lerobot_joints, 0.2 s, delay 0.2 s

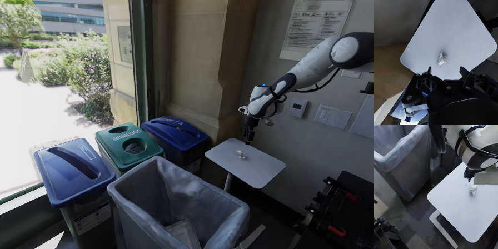R joints -25 56 4 -92 -7 152 -59, 649 -243 133, 7 -2 -100, -66 75 -6, 89. Camera 201 687 690, 65 -62 -44, -67 -74 6
{"j1.pos": -24.9, "j2.pos": 55.9, "j3.pos": 4.3, "j4.pos": -91.6, "j5.pos": -7.3, "j6.pos": 151.6, "j7.pos": -59.1, "grip.pos": 100}

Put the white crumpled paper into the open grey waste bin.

{"j1.pos": -24.6, "j2.pos": 56.9, "j3.pos": 4.1, "j4.pos": -90.4, "j5.pos": -7.7, "j6.pos": 151.6, "j7.pos": -58.7, "grip.pos": 100}
